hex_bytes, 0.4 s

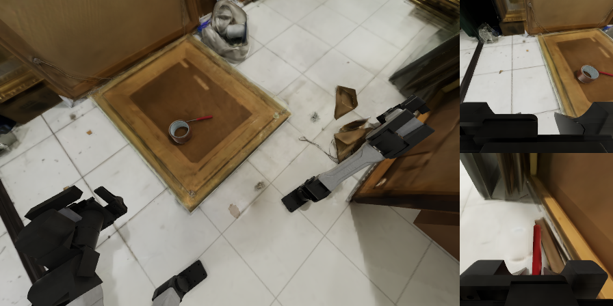R 810 764 432, 70 63 33, 44 -1 -90, 37. L -369 544 14, -42 66 63, 83 1 55, 74. Camera 780, 1 94 33, 100 -1 0

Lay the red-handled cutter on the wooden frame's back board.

7C48008477FC7EC7FD804800800800800800800000
